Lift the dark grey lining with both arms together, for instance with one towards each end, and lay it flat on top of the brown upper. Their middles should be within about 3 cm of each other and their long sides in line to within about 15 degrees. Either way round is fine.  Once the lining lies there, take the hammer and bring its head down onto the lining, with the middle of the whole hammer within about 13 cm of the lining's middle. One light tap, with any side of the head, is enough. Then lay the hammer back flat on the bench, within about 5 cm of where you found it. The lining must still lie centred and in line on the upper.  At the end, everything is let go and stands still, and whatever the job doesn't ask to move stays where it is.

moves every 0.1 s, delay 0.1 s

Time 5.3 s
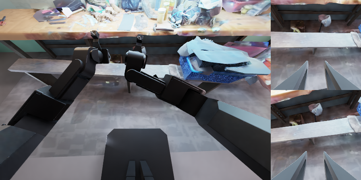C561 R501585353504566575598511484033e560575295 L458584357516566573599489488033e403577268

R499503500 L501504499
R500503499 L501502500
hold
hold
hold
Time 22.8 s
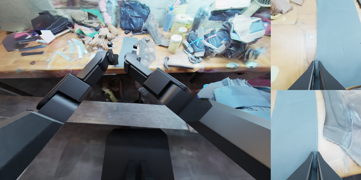C560 R496616378503575566598512481009e546579295 L464616381518575564598488486010e417580282

R500501499503499516492 L500501500497500484495
R499500498502500521492 L500500499497500481495
R497498498502501520492 L500498498497499482495
R494495499502500517493 L501496498498499484491
R494493499502500515493e508508492 L503494499498500486491
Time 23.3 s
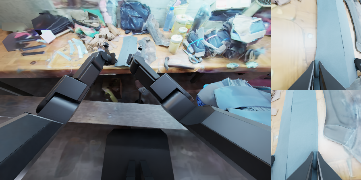C560 R496616378482569570590540483008e551585289 L464616381540569560590459487009e417582280

R493488501502500510493e506501500 L504488500499500491491
R494482502503500504493 L506483501501500496491
R493466503503500500493 L507466501504499499491
R492449504505500499493 L506450502505499500492
R491436508507499497493 L506436505509501501492
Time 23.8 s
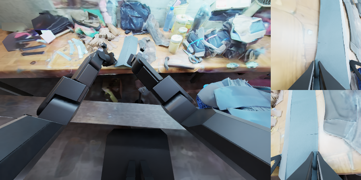C560 R496614376479570568587546480008e553587288 L465614379543570557588453492009e416582279

R489430510508499497493 L505430507510501503492
R490445511508499499493 L505443509509501502492
R491463510507498501493e501485514 L507461508508503500492
R492480505504498501493e501491509 L506479503505503500492
R492483504503498500493 L506482503504502499492e503500502
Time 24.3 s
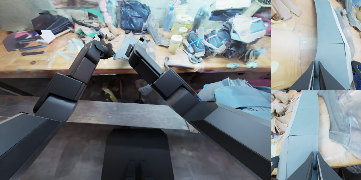C560 R495599377483568571588542480008e553581293 L464600380540568561590456491009e415580280

R492481505504498501493 L506482503504501499492e503500502
R492480506504498501493 L507482503504501499492
R495484505503499501493 L503487503
R496487504503499501493 L500495502
R497489503 L499498501
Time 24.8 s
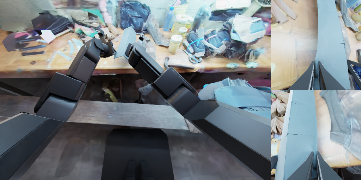C560 R495598377483568572589542482008e554580294 L466596380541566563589455488009e415580281

R497492502
R498495501
hold
R502504500
R502508499 L498500500
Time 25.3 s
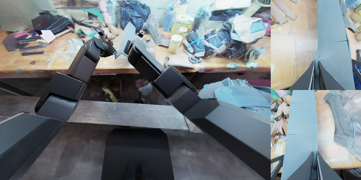C560 R493593378480565574589544485008e554579295 L467595380542566563589456488008e416580281

R502507499 L498500500
R501507499 L498500500
R501507499 L498499500
R501506499 L498500500
R501504500
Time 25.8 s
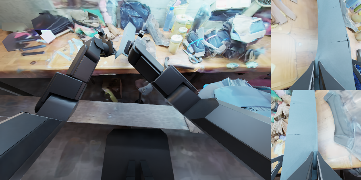C560 R493594378481565574589544485008e554579295 L467595380542566563589456488008e416580281

R501503500
hold
hold
hold
hold
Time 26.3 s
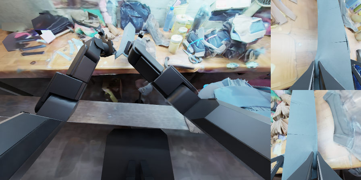C560 R493594378481565573589543484008e554579295 L467595380542566563589456488008e416580281

hold
R516501500 L514500499500499500492
R530501500499498500493 L529501498500498500492
R543501500 L545501497500499499492
R535500500501499499493 L540500497
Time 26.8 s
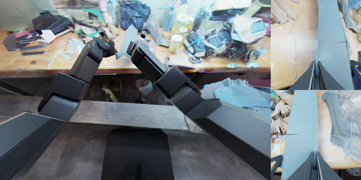C560 R501596378480567572589543485008e560579294 L473596380538566564590457491008e420581282

R530499499501498500493 L536501497500500499492
R532495500501497500493 L536502497
R544495501501497500493 L546502496499499499492
R532498500 L537501497
R533498500501499499493 L536499498500500500492
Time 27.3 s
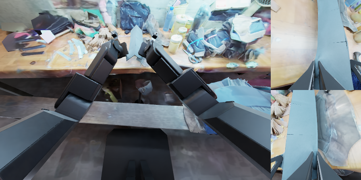C560 R514597378477567570590542489008e573580292 L487597379536567565590457494008e430584285

R535495501501498499493 L535502499
R544495501501498499493 L546502498499499500492
R534495501 L534502499e530503505
R528508500500499499493 L528516498498500501492e525504501
R522517500499497499493 L523529497495500501492
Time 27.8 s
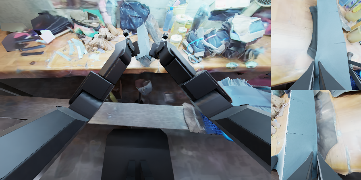C560 R528598379475568569591542492008e585580288 L502595378534566567591458495008e442584288

R527523499497498498493 L520535497494499502492
R522522497497500497493 L514528497495499501492
R514519498497501495493e502503496 L507526496496500504492
R505517499497499493493 L500527497496500507492
R504518499497499493493 L499528497495500507492
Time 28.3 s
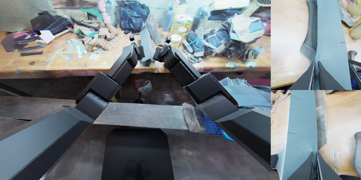C560 R536605379476570567592538493008e589580285 L508603378532569565592461496008e448585289

R500515499497499494493 L501524497496501506492
R499507499499499496493 L502516498497501504492
R499505500500499495493 L501513498498500505492
R500504501500499493493 L500512499499500507492
R500505501500499492493 L500513499499500508492e500493507
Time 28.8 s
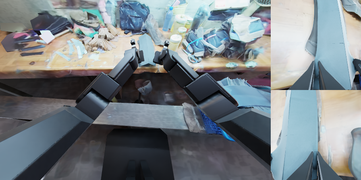C560 R538612378482575564595529492008e589580285 L507610378525574563595470497008e448585289

R501502502501500492493 L499511500499500508492e500492508
R501501503501500492493 L497509502500501508492
R501502503500499494493 L495510501499500506492
R501501503500500497493 L496510499499499504492
R502500502 L498506500
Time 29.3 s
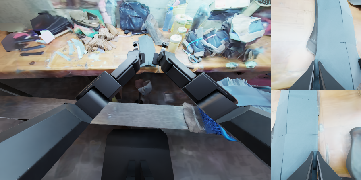C560 R538614378489576564598520493008e588579287 L507613377518575563598479497008e448583291

R501500502 L499505500
R501500502 L499505500
R501500502 L499505500
R501500502 L500504500
R501499501 L500503500
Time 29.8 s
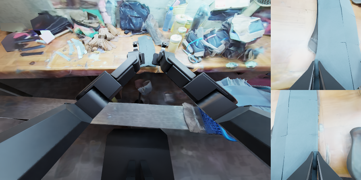C560 R538614378490576564598519493008e588579287 L506614377517576563598481497008e448582291

R502499501 L500501500
R501499501
hold
hold
hold
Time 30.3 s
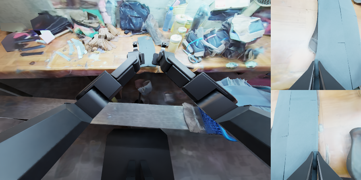C560 R538614378490576564598519493008e587579287 L506614378516576563598481497008e448582292

hold
R500498500500500499540 L500500499499500500532
R500497500500499500540 L500499499500500500532
R499478500500492498537 L499479501501500500526
R500461497500486495516 L498460500501500499507
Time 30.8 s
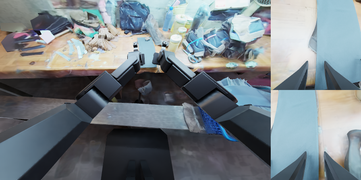C560 R538614378490578562598517495048e590576288 L506615376516579560598482498038e447582292

R509458498504483493500 L496454502505500499500
R515470496505482493500 L492460501507500499500
R518492489502481493500 L490478494504500500500
R517501486500481493500 L488485492504500500500
R519500487501483493500 L488487491504500500500
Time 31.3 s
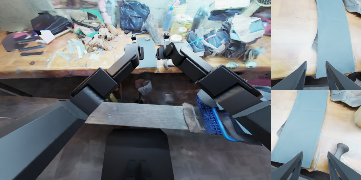C560 R543602378481576562597505523051e601568288 L503601375515576564598482498039e444579294

R517497488501482493500 L488491489
R517495488501482493500 L488494487502500500500
R519495489502483493500 L488493488
R520498489501483493500 L488492488503501499500
R520500489500483493500 L488491488503500500500
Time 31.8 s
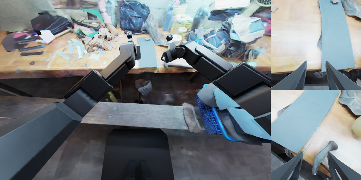C560 R551601373472577557584492553051e612560284 L497597372515573566598483497039e437580292

R523500491500483492500e517485492 L487492488503500500500
R525501491500484492500e515485492 L489492488
R526501492501485493500 L488493487502500499500
R527498493502485492500 L487492488503499500500
R527500493501485491500 L488492488503500500500
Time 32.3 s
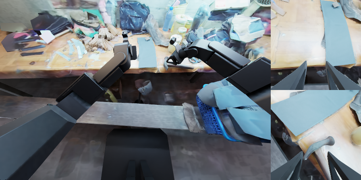C560 R559600369464580547559480579051e619552282 L491592367513570570599484497039e431581289

R525501491500484491500 L488492487503500500500
R518502495500492495500 L492495490
R518501495500494495500 L494496491
R514503491500489495500 L494496491501500499500
R516500493500490495500 L491495492
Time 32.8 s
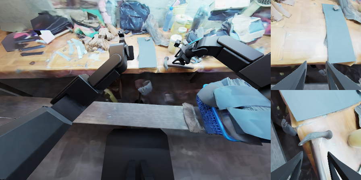C560 R565600366462583541540475588051e622546283 L488590364513569571599484497039e427581287

R515499497500496496500 L493498493
R512501496500496497500 L494497494502500500500
R509503493500494497500 L494497494
R513502494500494496500 L493498493
R514501494500494496500 L493497494
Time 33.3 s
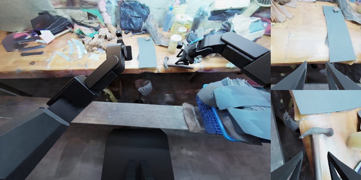C560 R569600365461584538527472592051e623542283 L485588362513568573599485496039e424581286

R513501495500494496500 L493496494
R510501495500496497500 L494498495
R507501496 L496499496
R505502496 L497500497
R504502496 L497500497
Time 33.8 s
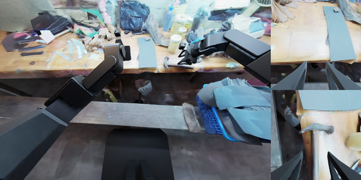C560 R572600365462585536520470593051e623540283 L484587361513568573599485496039e423581285

R504502496 L497499497
R503501496 L497500498
R501501497 L498499500
R499501498
R497501498
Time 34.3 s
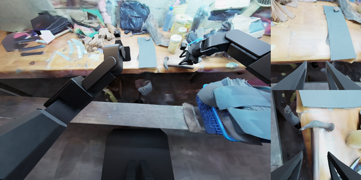C560 R573600364463586536520470593051e624540283 L484587360513567573599485496039e422581285

R498501498
R497501498
R499500499
hold
hold
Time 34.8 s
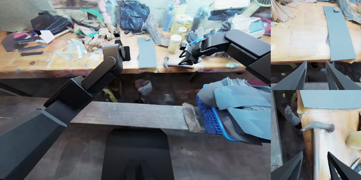C560 R573600364463586536520470593051e623540283 L484587361513567573599484496039e422581285

hold
R497513505500499500500
R494522509
R493528510498499500500
R488528507497498501500
R491519505
R494516504
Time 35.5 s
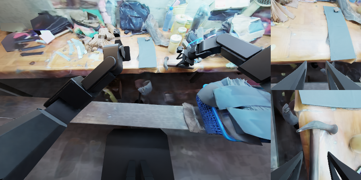C560 R572607367462585535517469594051e620542286 L484587361513567573599484496039e422581285

R493515504
R490516504
R490515503
R492514503
R493514503
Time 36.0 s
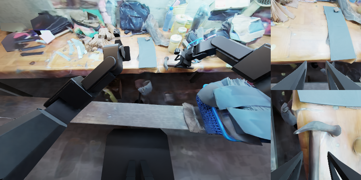C560 R571610369462586535517470594051e617543288 L484587361513567573599484496039e422581285

R492514503
R491513502
R492510501
R494508500
R495507500
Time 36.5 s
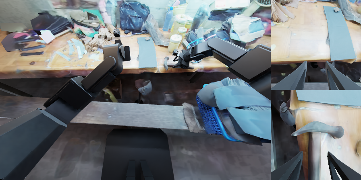C560 R570613370462586534517470594051e616544290 L484587361513567573599484496039e422581285

R495507500
R495506500
R498503500
hold
hold
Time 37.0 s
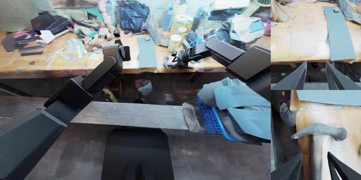C560 R568615370462586534517471594051e615545290 L484587361513567573599484496039e422581285

hold
R500500500500500500460
R499500500501500500460
R499500500501500500462
R499500499500500500473
R500500499500500500473
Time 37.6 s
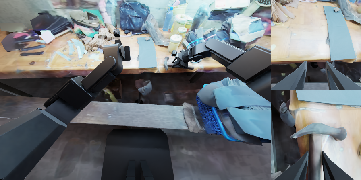C560 R568615370462586534517471594028e615545290 L484587361513567573599484496039e422581285

R500500499500500500473
R500500499
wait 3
R498479500504500499490
R496458501508500499490
R482457505510498501490
R471462514511499501490
R464471514509499501490
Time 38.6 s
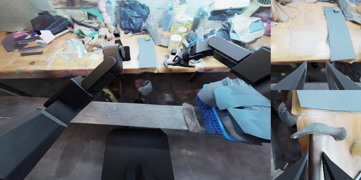C560 R566609369467585540517464592028e617545288 L484587361513567573599484496039e422581285

R456476517508497502490
R452479520508497503490
R456481522508498502490
R465481528508498501490
R470481534507499500490
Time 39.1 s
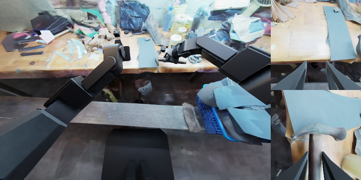C560 R549605374465581547515456588028e610548293 L484587361513567573599484496039e422581285

R474481538506501500490e470496523
R476482539506501500490e468495523
R476483539506501502490
R479482538506502501490
R488482528505502501490
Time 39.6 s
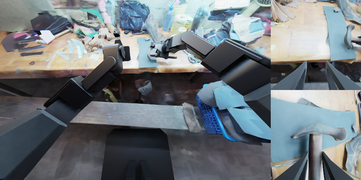C560 R536604389466578552514449585028e596548302 L484587361513567573599484496039e422581284

R490484523504501500490
R492486522504501499490
R489484524504501500490
R488481521504500501490
R490481519504500501490
